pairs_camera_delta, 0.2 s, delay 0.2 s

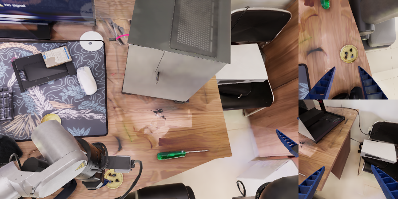R 484 94 759, -46 -54 70, 88 -37 29, 102. L -139 229 702, 18 45 87, 5 88 -47, 50. Camera 866, 16 -29 -94

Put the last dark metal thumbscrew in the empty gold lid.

done
